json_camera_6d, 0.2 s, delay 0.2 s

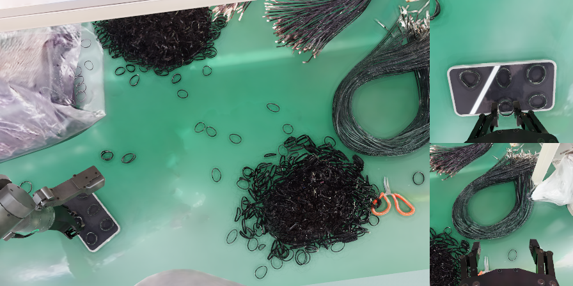R 457 30 717, 4 -55 83, 100 3 -3, 72. L -311 174 860, 12 25 96, 66 70 -26, 23. Camera 896, 0 -35 -94
{"right": {"position": [0.457, 0.030, 0.717], "rotation": [0.009, -0.833, -0.553, 0.999, 0.032, -0.032], "gripper": 0.072}, "left": {"position": [-0.311, 0.174, 0.860], "rotation": [0.741, -0.667, 0.079, 0.661, 0.703, -0.263], "gripper": 0.023}}

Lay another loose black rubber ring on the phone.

{"right": {"position": [0.457, 0.030, 0.717], "rotation": [0.009, -0.833, -0.553, 0.999, 0.032, -0.032], "gripper": 0.072}, "left": {"position": [-0.312, 0.174, 0.863], "rotation": [0.741, -0.667, 0.078, 0.660, 0.704, -0.262], "gripper": 0.038}}
